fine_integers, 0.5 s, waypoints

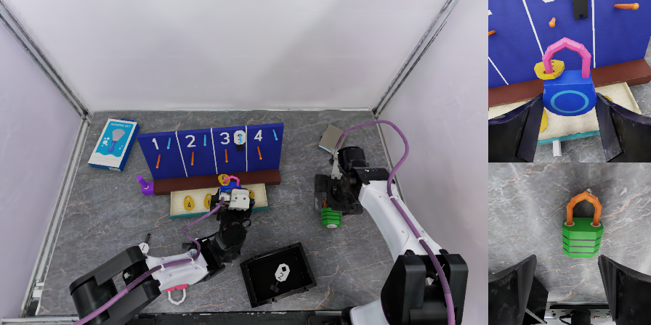R 316 -294 80, 21 2 -98, -8 -100 -4, 80. L 358 2 112, 99 -3 -11, -4 -99 -12, 62. Camera 56 -23 877, 47 -2 -88, -2 -100 1
31592,-29430,7964,-30880,1299,-3252,8042,35799,231,11241,-22889,1757,-20528,6211

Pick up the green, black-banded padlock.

30667,-31280,6976,-31411,1454,-1351,7995,39646,897,12343,-21953,-500,-21320,2102
